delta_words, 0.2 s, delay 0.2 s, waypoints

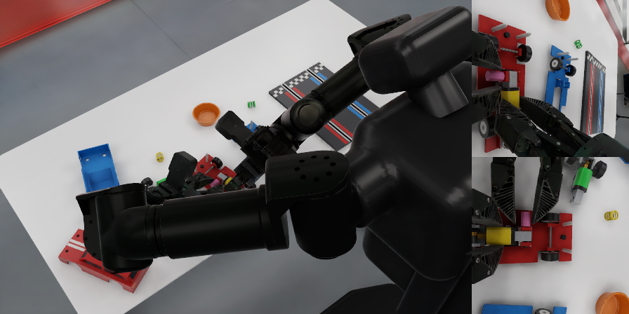R -17 1139 822, -35 90 28, 62 0 78, 24. L -65 1142 823, 50 54 67, 78 4 -62, 23. Camera 1170, -1 78 62, 100 1 0

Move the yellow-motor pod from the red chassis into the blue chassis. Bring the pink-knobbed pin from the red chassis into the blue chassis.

R right 1 down 1 away 1 tipaway 0 close 12 L left 1 down 1 tipaway 0 close 23
